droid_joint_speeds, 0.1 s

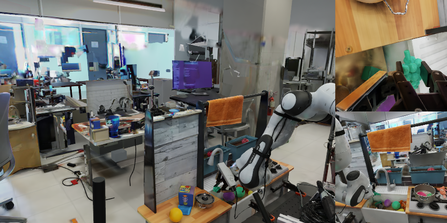R joints -23 71 16 -104 -19 204 91, 676 6 133, 56 21 -80, 83 -11 55, 32. Camera -146 912 860, 80 -55 -23, -57 -82 0

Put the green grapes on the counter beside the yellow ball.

[0.14, -0.33, 0.06, -0.18, -0.02, -0.27, -0.02, 1.00]
